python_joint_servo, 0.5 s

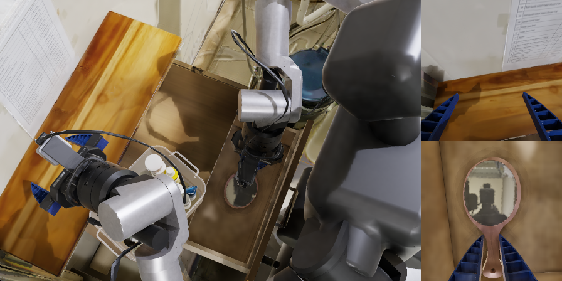R joints -85 -36 101 -121 121 -58 112, 204 -14 -138, 0 17 -99, 100 3 1, 22. L joints -38 51 -9 -122 -145 -83 -122, 535 227 148, 81 -10 -57, -14 -99 -2, 102. Camera 146 366 1112, 13 -30 -95, -91 -41 0
right.servo_j([-1.483, -0.626, 1.770, -2.117, 2.112, -1.017, 1.950])
right.gripper.move(0.022)
left.servo_j([-0.671, 0.883, -0.151, -2.121, -2.537, -1.455, -2.122])
left.gripper.move(0.102)

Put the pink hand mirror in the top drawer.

right.servo_j([-1.397, -0.605, 1.750, -2.070, 2.159, -1.039, 1.912])
right.gripper.move(0.000)
